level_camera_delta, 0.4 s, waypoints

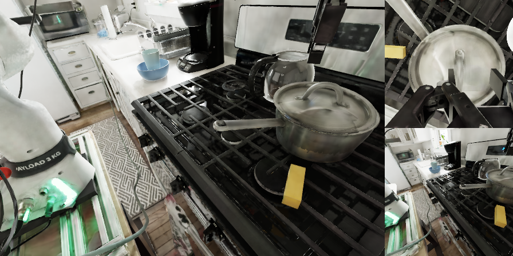R 227 140 385, -1 100 4, 42 -3 91, 50. Camera 385, -7 62 78, 99 11 0

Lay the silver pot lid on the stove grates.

R527513480501493500501
